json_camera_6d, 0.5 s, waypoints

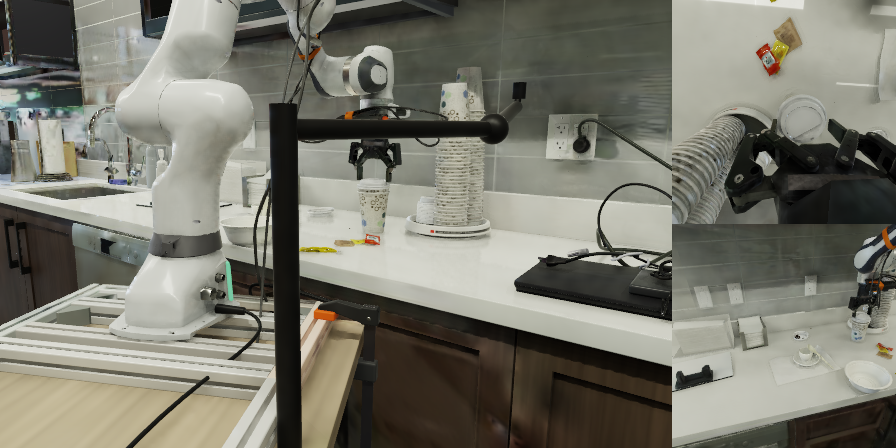R 103 -116 1369, -2 99 17, -82 -11 56, 84. Camera 283, 0 -98 -19
{"arm": {"position": [0.103, -0.116, 1.369], "rotation": [-0.574, 0.126, -0.809, -0.818, -0.108, 0.564], "gripper": 0.084}}

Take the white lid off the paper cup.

{"arm": {"position": [0.102, -0.110, 1.370], "rotation": [-0.578, 0.146, -0.803, -0.816, -0.109, 0.568], "gripper": 0.084}}
